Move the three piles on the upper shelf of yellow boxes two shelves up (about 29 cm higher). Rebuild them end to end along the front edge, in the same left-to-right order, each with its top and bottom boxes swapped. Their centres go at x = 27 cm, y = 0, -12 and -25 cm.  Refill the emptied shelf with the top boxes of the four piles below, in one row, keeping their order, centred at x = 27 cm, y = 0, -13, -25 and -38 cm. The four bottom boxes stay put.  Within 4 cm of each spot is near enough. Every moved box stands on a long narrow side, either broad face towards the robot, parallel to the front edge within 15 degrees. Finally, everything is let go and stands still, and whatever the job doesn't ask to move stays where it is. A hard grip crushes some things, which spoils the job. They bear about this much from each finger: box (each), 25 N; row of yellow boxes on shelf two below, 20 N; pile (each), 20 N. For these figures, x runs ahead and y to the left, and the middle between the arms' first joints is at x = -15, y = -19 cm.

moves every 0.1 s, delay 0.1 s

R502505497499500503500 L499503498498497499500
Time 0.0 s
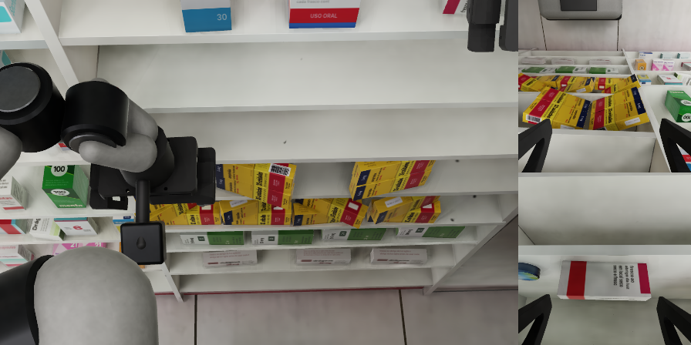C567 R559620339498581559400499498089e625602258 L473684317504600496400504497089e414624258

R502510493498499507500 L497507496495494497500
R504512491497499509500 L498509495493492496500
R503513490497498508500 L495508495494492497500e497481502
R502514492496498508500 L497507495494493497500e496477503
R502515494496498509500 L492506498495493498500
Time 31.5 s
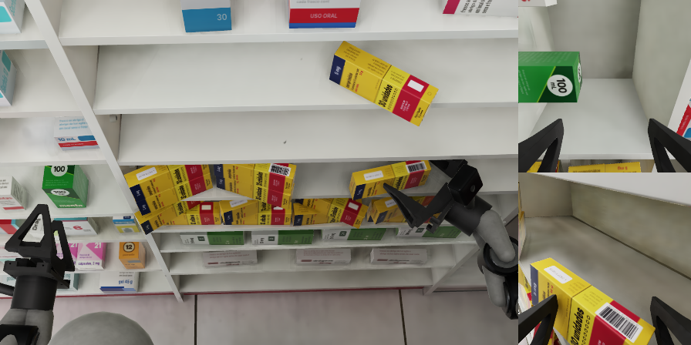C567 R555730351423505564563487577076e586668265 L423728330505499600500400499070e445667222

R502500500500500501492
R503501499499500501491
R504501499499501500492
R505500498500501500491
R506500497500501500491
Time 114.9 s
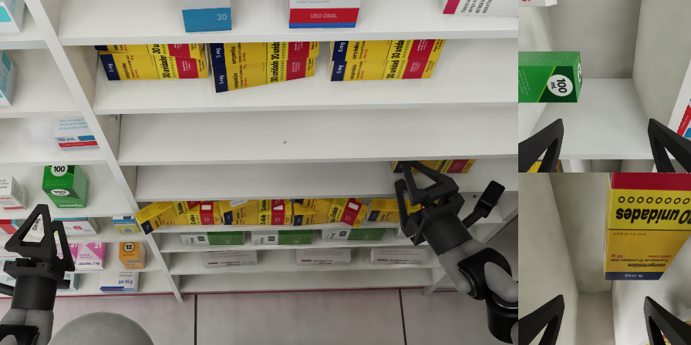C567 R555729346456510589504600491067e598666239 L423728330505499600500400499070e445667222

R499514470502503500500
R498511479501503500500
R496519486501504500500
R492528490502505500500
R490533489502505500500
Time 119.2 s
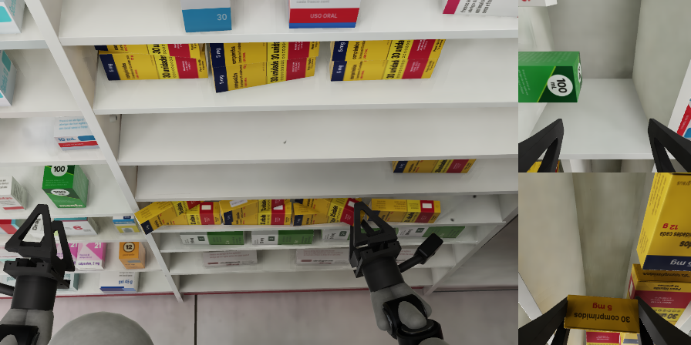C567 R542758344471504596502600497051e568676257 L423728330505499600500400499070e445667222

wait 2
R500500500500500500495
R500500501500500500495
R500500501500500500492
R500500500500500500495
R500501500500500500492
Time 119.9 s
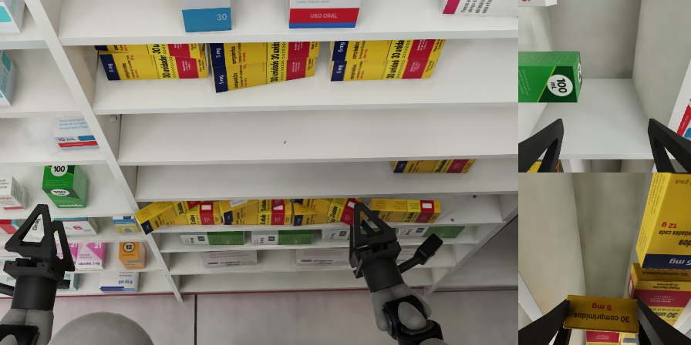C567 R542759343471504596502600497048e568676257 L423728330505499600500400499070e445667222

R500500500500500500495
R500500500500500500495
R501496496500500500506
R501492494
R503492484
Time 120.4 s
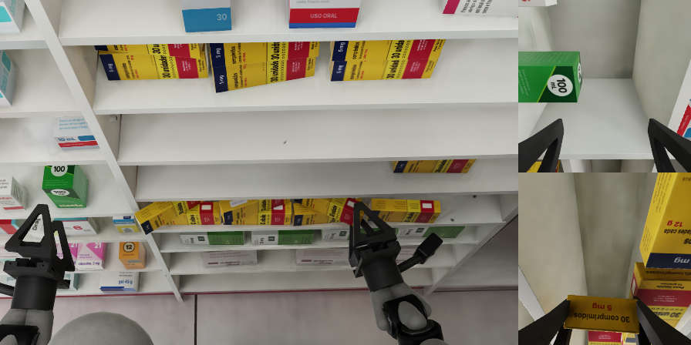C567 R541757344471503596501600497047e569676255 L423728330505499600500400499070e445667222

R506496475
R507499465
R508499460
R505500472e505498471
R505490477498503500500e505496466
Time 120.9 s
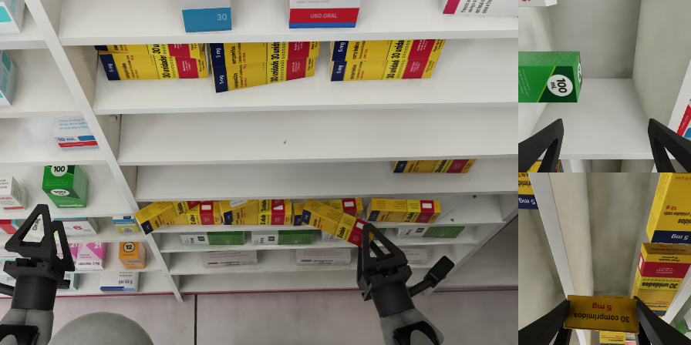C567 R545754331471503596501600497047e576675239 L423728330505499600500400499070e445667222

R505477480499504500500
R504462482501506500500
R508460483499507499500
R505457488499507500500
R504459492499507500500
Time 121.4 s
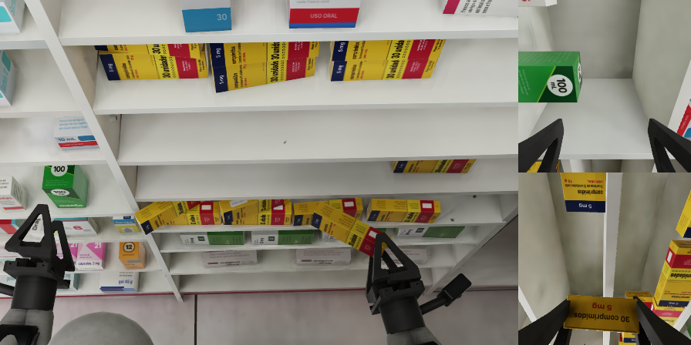C567 R547738324480503598501600497047e581671221 L423728330505499600500400499070e445667222

R504477496499504500500
R502493498e508496499
R503504498e507498503
R501502499
hold
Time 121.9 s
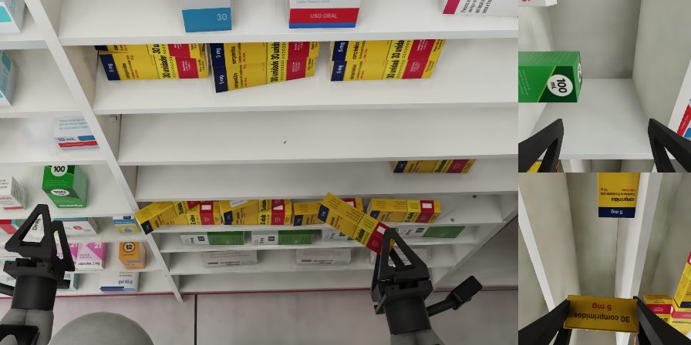C567 R548730322484504599501600496047e584668215 L423728330505499600500400499070e445667222

hold
hold
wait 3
R496500515503504500500
R492501529506507500500
R489497536508508501500
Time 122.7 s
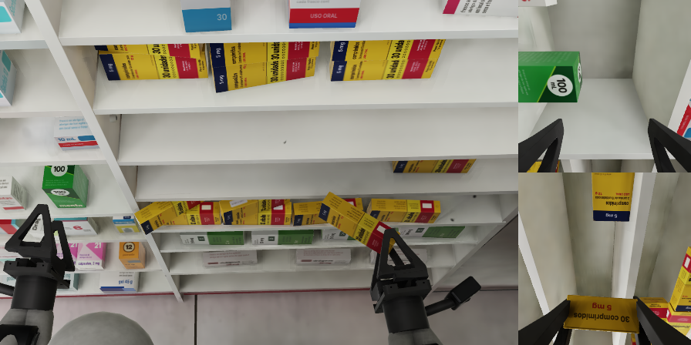C567 R548732325488504599501600496047e582669217 L423728330505499600500400499070e445667222

R491495539507507501500
R491498538506506500500e478513533
R492500527504503500500
R496502517503501500500
R499506507
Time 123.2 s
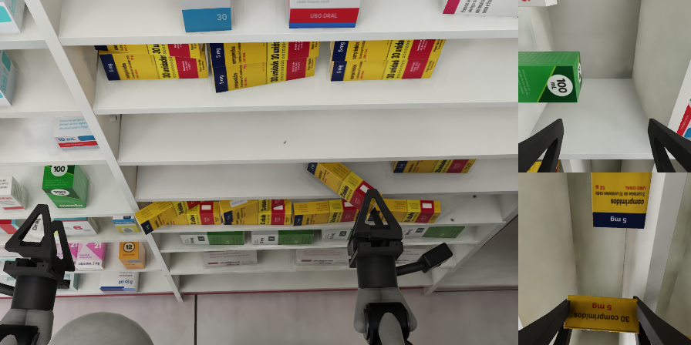C567 R543732340497495600500600505047e570676229 L423728330505499600500400499070e445667222

R499510501
R499505500
hold
R500499501500500501521
R500499501500500501521
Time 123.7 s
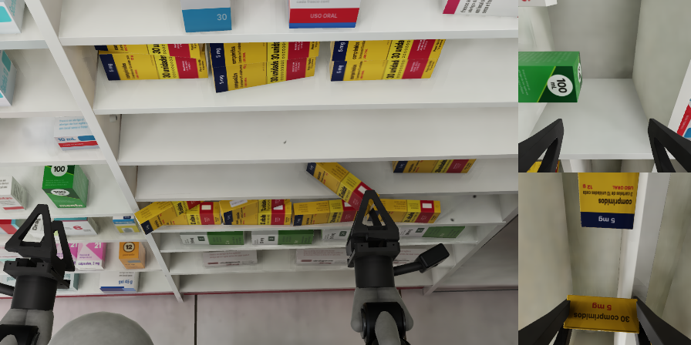C567 R543735340498495600501600505050e569676232 L423728330505499600500400499070e445667222

R500499501500500500514
hold
hold
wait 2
R500500487
R499500473
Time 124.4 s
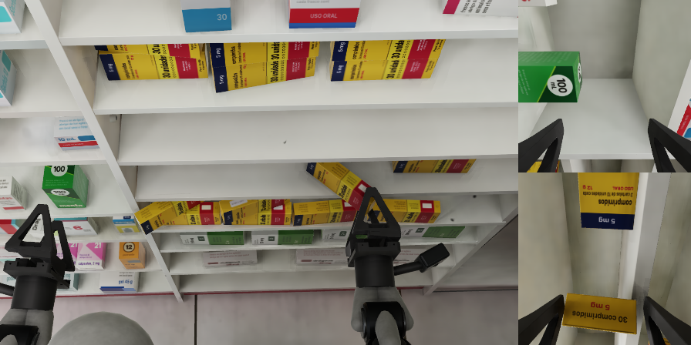C567 R543735340498495600501600505067e569676231 L423728330505499600500400499070e445667222

R494499475498500500500
R490501483496499500500
R485495495497499500500
R486491500498500500500
R493483504493500500500
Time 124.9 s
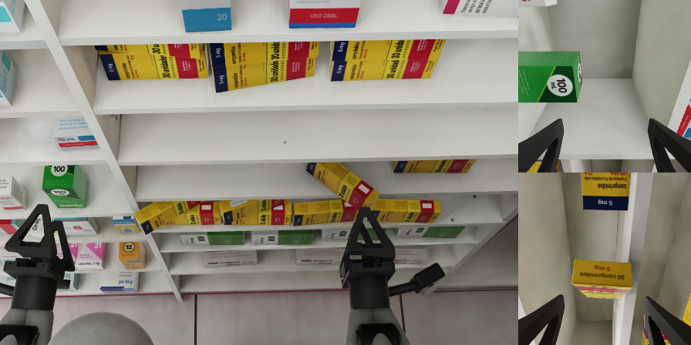C567 R539735332497499600501600501067e570675225 L423728330505499600500400499070e445667222

R499473508488500501500
R508479512493500500500
R513495513e516499511
R514505513e513500515
R516504515
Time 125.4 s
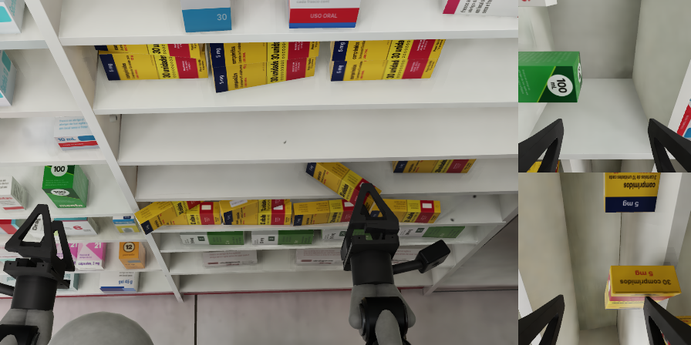C567 R541727338497509600499600491067e575674225 L423728330505499600500400499070e445667222

R512501517
R512502518
R506502511
R504502510
R503503511
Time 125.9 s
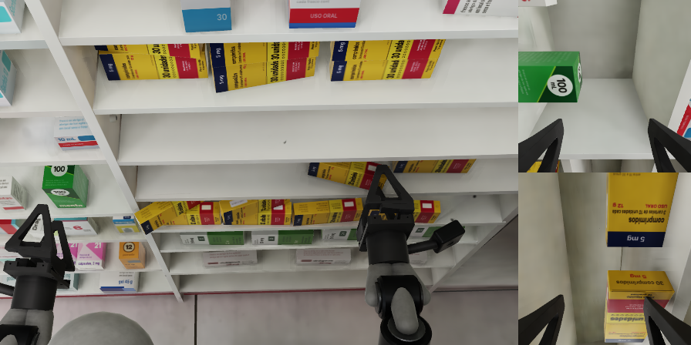C567 R546727345498508600501600492067e577674231 L423728330505499600500400499070e445667222

R505503511
R504500509
R502502506
R501504505
R502504507
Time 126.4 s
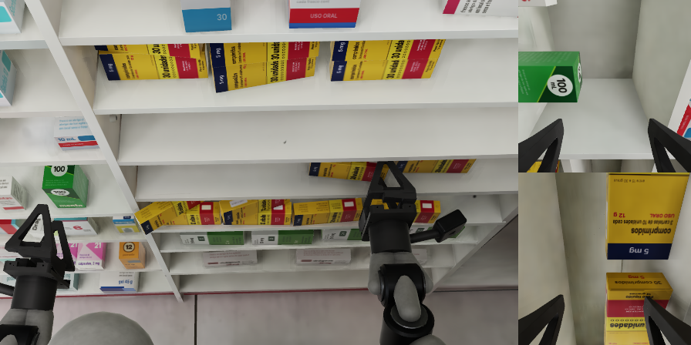C567 R547728349498508600501600492067e577675234 L423728330505499600500400499070e445667222

R502502508
R502502508
R502502506
R501502503
R500502501
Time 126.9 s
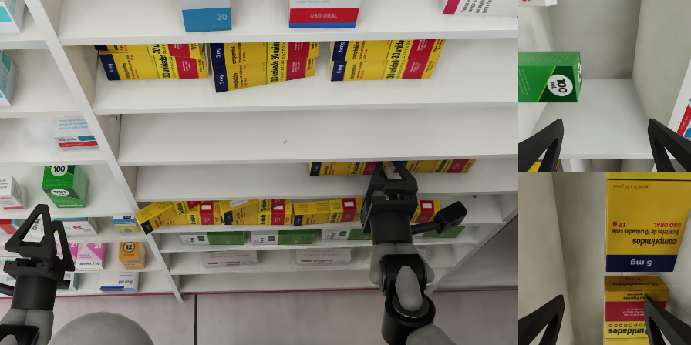C567 R548728353498508600501600492067e577675237 L423728330505499600500400499070e445667222

R500503499
R500503499
R500503499
R500503499
hold
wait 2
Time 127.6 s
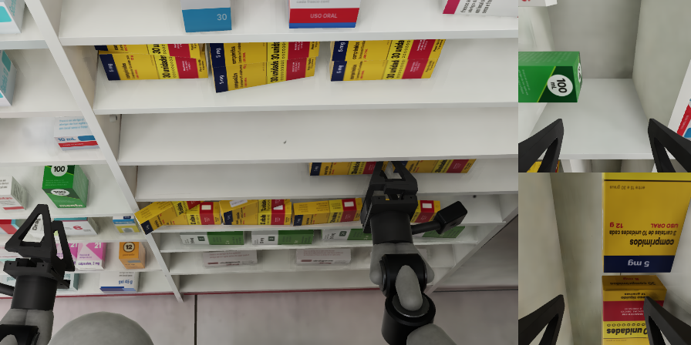C567 R548728353498509600500600491067e577675237 L423728330505499600500400499070e445667222

hold
R500500495 L505502499
R500500489 L511505499500501500500
R500499485 L514508498
R500499483 L515508498500502500500
R499498485 L514507499
R499497486 L514507500
R501496487 L513507500
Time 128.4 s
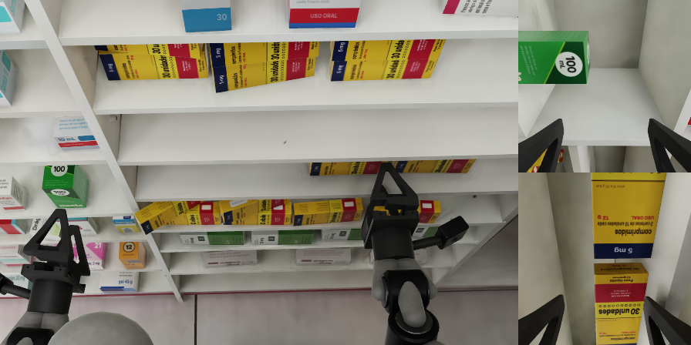C567 R548730346497511599500599489067e578674232 L430731330508500600500400500070e447668222

R502496487 L513506500501501500500
R502496486 L513506500
R502496485 L513507500500501500500
R503497485 L514507500
R503496485 L513507499500501501500
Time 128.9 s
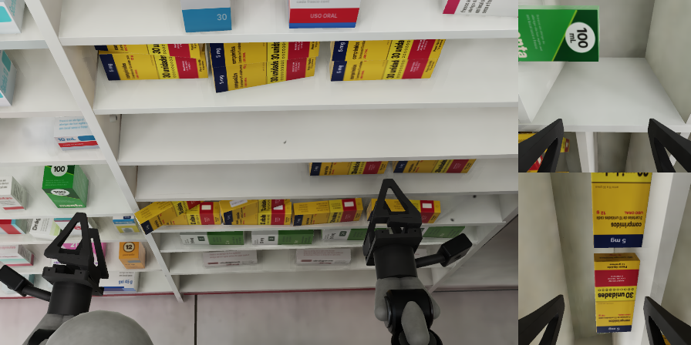C567 R548730340496511599500599489067e580673227 L436735329510500600500400500070e449669222

R504496486 L514507500
R504496488 L512506500501501500500
R503497493 L513505500
R503496498 L513506500
R502494501e507498503 L515506501501501500500
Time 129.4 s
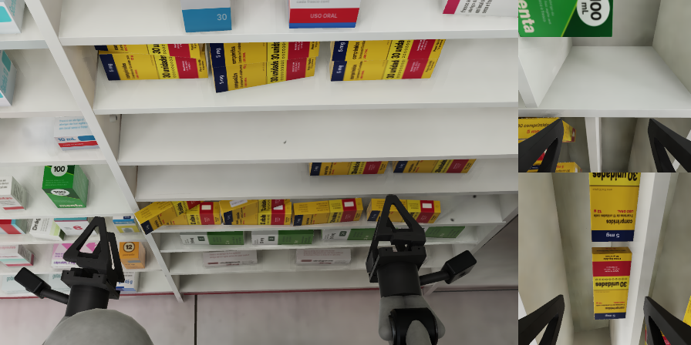C567 R549730334496511599500599489067e581671223 L442738329511500599500400500070e451670223

R502495501e508498504 L515507500
R499496500 L513506500500501500500
R502495502 L514506500
R500497501 L513506500500501500500
R500497501 L513507500
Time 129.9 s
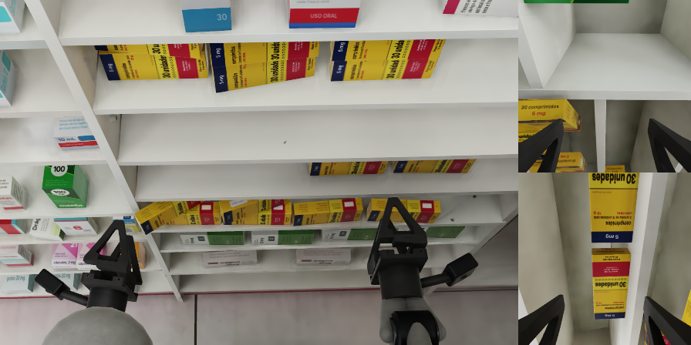C567 R550730333497511599500599489067e583671224 L449741329513500599500400500070e453671224

L513506501501501500500
L515506501
Re506498505 L515506501501502500500
Re507498505 L514506500
L513506500
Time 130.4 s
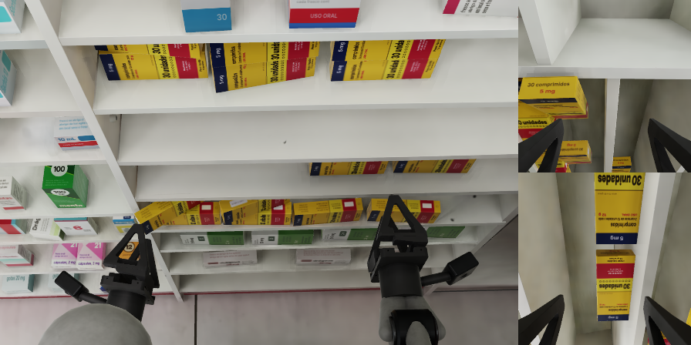C567 R550729334497510599500600490067e584671225 L455745329515500599500400500070e456673227

R502502499 L514505501
R501502498 L515506501501501500500
R501502499 L514505501
L514505501500501500500
L515506501500502500500
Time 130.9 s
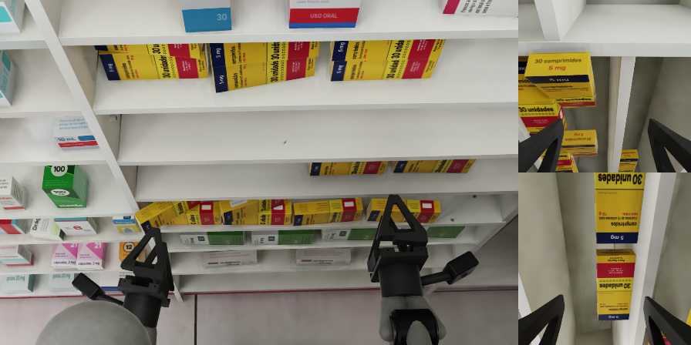C567 R550729334497510599500600490067e584670225 L461748328516500599500400500070e458674229

L515507500
L514506500
L514504501
L515505501501501500500
Re505499504 L514506501
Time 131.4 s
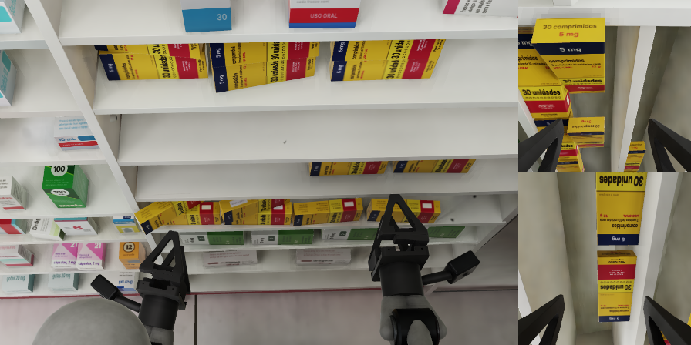C567 R550729334497509600500600491067e585670225 L468752328518501598500400501070e461675231

Re505498504 L514506501501502500500
L515504502
L513504502
L513504502
L512504501
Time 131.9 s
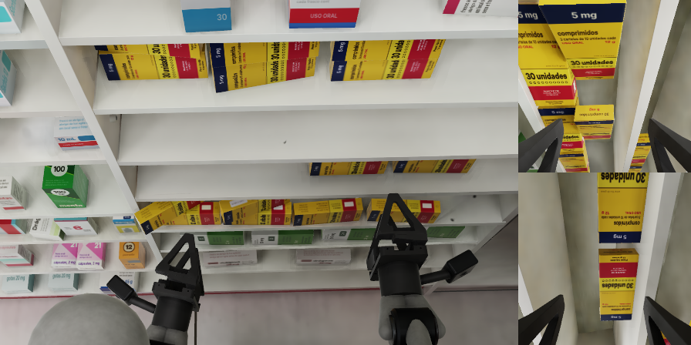C567 R550729334497509600500600491067e586670226 L474755328520500598500400500070e464676234

L511503501501501500500
L507501501
L507500503
L507501504
L509501504
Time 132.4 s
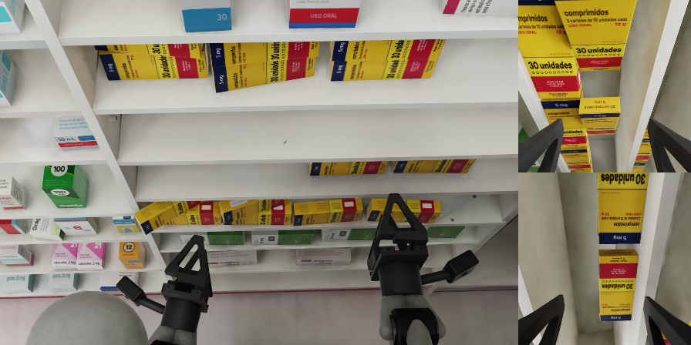C567 R550729334497509600500600491067e586670226 L477757328521500598500400500070e465677237

L508501504501501500500
L507501504
L506500504
L507500504
L507500503
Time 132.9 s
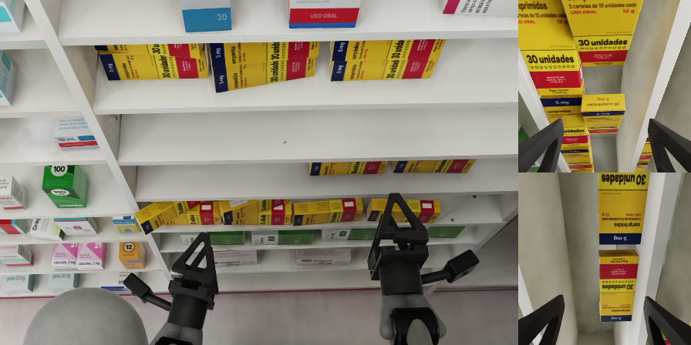C567 R550728334497509600500600491067e586670226 L479758330521500598500400500070e467677240

L507501503
L507500503500501500500
L507500503
L506501503
L506501504
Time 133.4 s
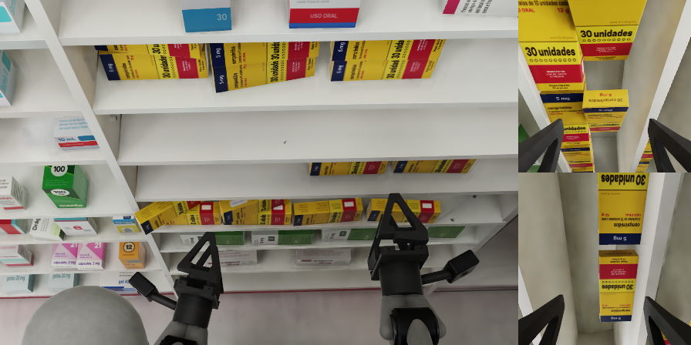C567 R550729334497509600500600491067e586670226 L481759330522500598500400500070e468677241

L506501504
L506500503
L504499502
Re504499503 L503499502
Re504499503 L503499501
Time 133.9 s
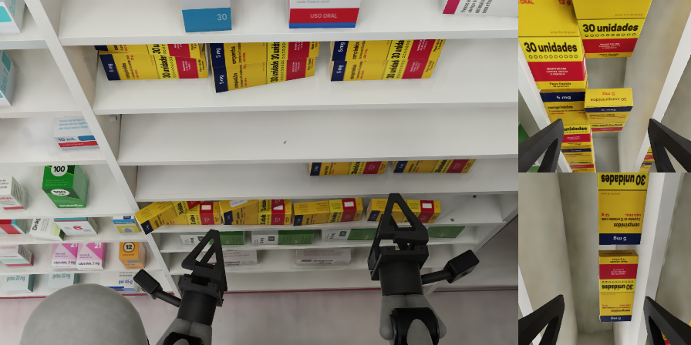C567 R550729334497509600500600491067e586670227 L483759331522501598500400501070e469677243

L502499501
L502499501
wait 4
L502500505499501500500
L504500511498501500500
L505499516497500501500
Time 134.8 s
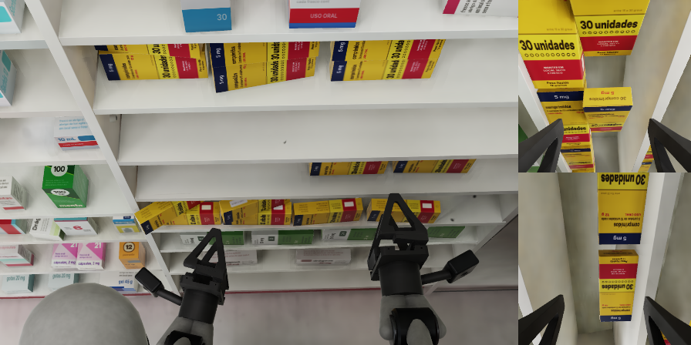C567 R550729334497509600500600491067e587670227 L484759333522500597500400500070e469677244

L506499516497500501500
L506500514497500500500
L504500514
L504499517
L503501515
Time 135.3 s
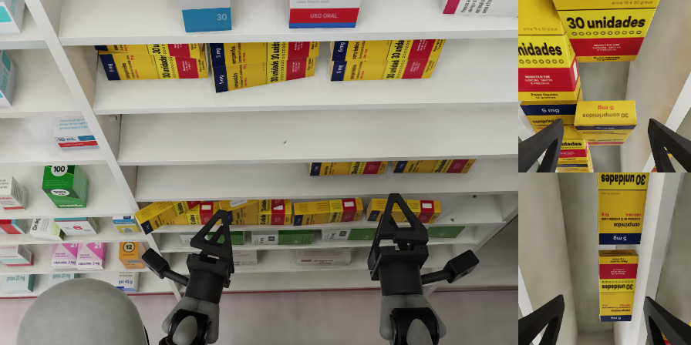C567 R550729334497509600500600491067e587670227 L486758340523504597501400504070e470677248

L503501511
L499499506500500500495
L499499502500500500495
L498501500499500500492
L498502499499500500492
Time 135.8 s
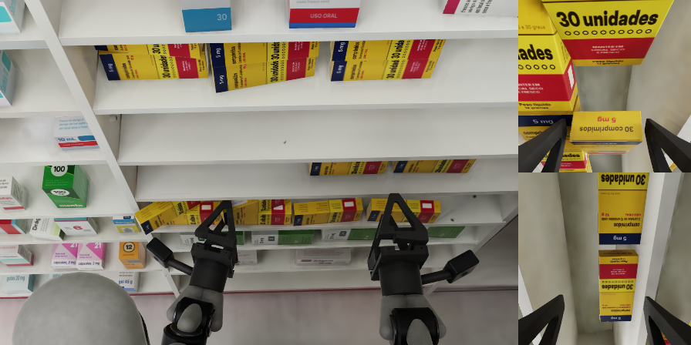C567 R550729334497509600500600491067e587670227 L487759344523504597501400504063e471676253

L498501499499500500492
L498501499499500500493
L498501499499499500495
L498502498
L498502498
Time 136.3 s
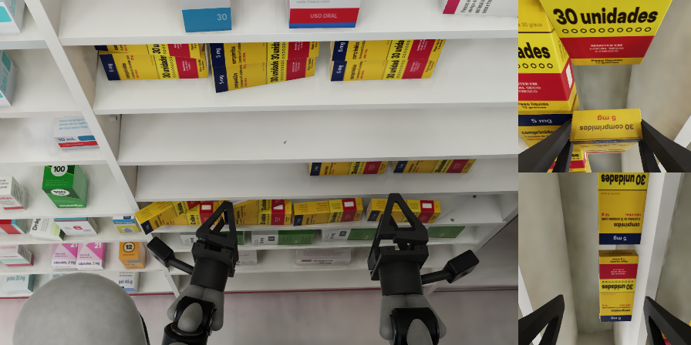C567 R550729334497509600500600491067e587670227 L488758344523505597501400505051e471676253

hold
hold
L499500501500500500495
L499500500500500500495
L499499500500500500492
L499500500500500500492
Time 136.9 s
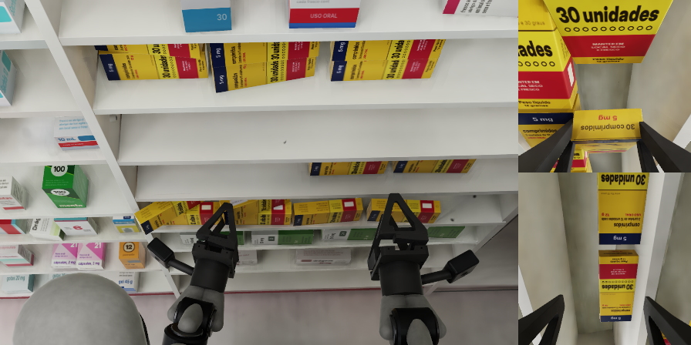C567 R550729334497509600500600491067e587670227 L488759343523505597501400505048e471676252

L500500500500500500492
L501499501501500500506
hold
L502496497
L502492494
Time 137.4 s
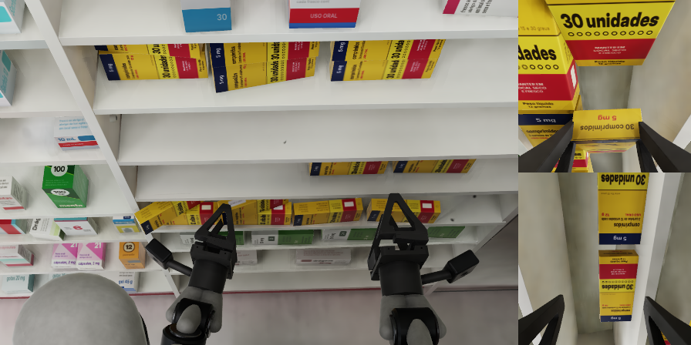C567 R550729334497509600500600491067e587670227 L487759343523505597501400505047e471677251

L502493488
L500499482
L501501480
L502500486
L502499488
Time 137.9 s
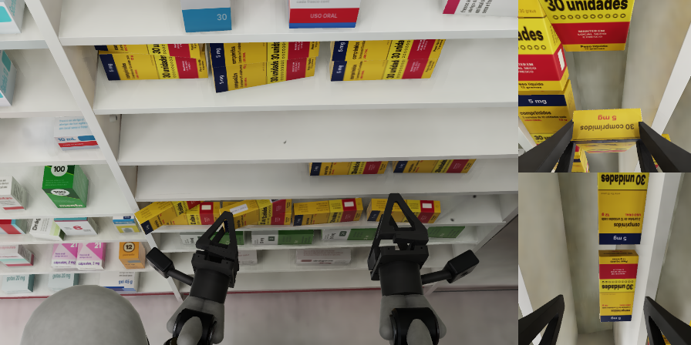C567 R550729334497509600500600491067e587670227 L488756338523504597501400504047e470677242

L501499486
L501499484
L502501481
L503500482
L502500488
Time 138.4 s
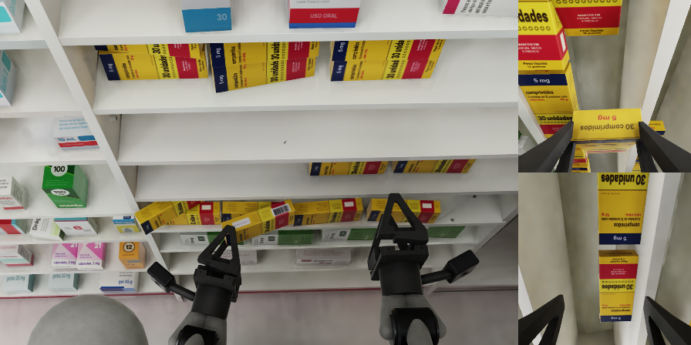C567 R550729334497509600500600491067e587670227 L489754332523504597501400504047e469677234

L501496491499499500500
L500492491
L501489489500498500500
L501492486
L501492486499498500500
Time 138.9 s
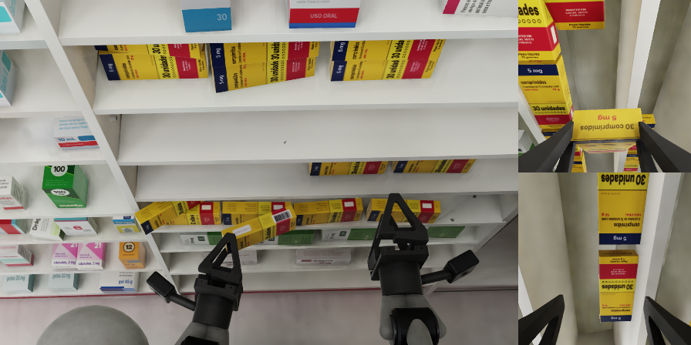C567 R550729334497509600500600491067e587670227 L490750327521504598501400504047e469676227

L500495491
L500493495
L500489497499498500500
L499485497
L500487494500498500500
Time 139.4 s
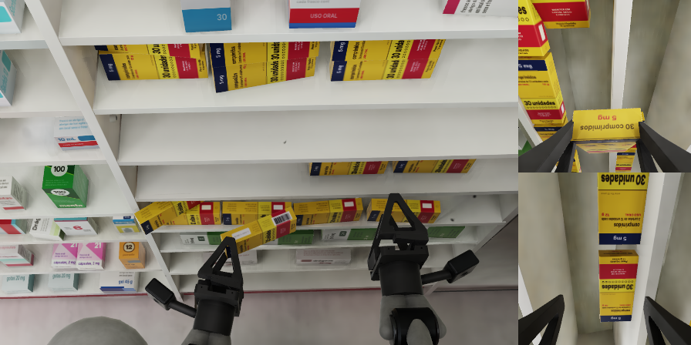C567 R550729334497509600500600491067e587670227 L490745325518504598501400504047e468674220

L499488494500498500500
L499488495499497500500e489494491
L499489496e486494495
L500489497499499501500
L497487499500498501500
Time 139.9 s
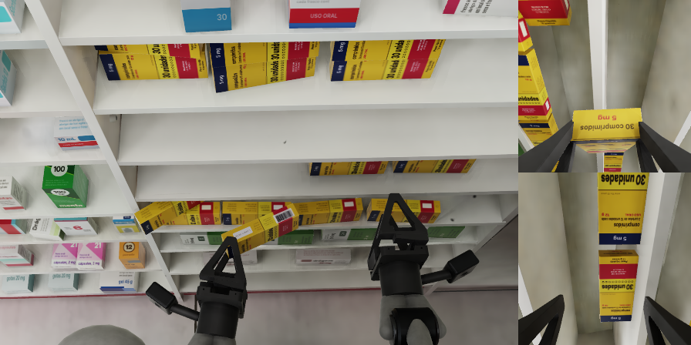C567 R550729334497509600500600491067e587670227 L490739323515505599500400505047e465672215

L499486498500497500500
L499487497e488494496
L499487497499498500500e484494498
L499488497500499500500
L498492500
